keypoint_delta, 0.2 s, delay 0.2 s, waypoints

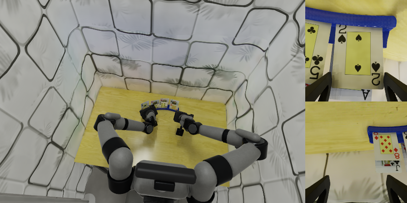R 226 1052 497, 17 78 60, -96 -1 28, 67. L -19 1124 581, -30 63 71, -89 9 -45, 61. Camera 1210, 2 87 50, 100 -3 0

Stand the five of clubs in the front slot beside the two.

R500501499495499503504499500 L505499502509498507500498500
